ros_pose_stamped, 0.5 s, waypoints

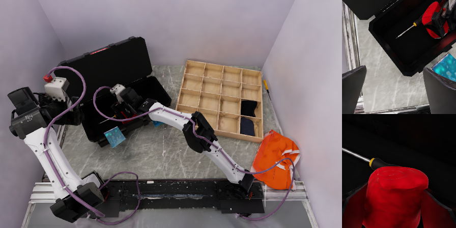R 382 231 61, 48 63 -62, 80 -61 0, 70. L 232 377 287, 76 -12 -64, -15 -99 1, 85. Camera -178 11 956, 52 -2 -86, -1 -100 1
right_pose: {position: {x: 0.3823, y: 0.2314, z: 0.0615}, orientation: {x: -0.806, y: -0.398, z: -0.393, w: 0.195}}
right_gripper: {position: 0.0698}
left_pose: {position: {x: 0.2320, y: 0.3772, z: 0.2866}, orientation: {x: 0.904, y: -0.069, z: 0.421, w: 0.035}}
left_gripper: {position: 0.0849}

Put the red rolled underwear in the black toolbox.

right_pose: {position: {x: 0.3805, y: 0.2422, z: 0.0579}, orientation: {x: -0.802, y: -0.396, z: -0.400, w: 0.201}}
right_gripper: {position: 0.0305}
left_pose: {position: {x: 0.2319, y: 0.3771, z: 0.2866}, orientation: {x: 0.904, y: -0.069, z: 0.421, w: 0.035}}
left_gripper: {position: 0.0856}
